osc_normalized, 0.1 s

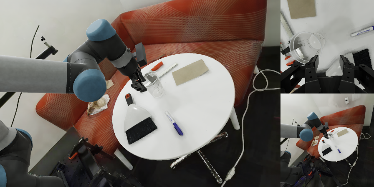R 556 -14 154, 8 10 -99, -67 -73 -13, 45. Camera 365 -522 580, 22 73 -65, 63 -61 -47

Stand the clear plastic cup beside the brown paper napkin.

[0.004, 0.006, -0.058, 0.000, 0.000, 0.000, -0.06]
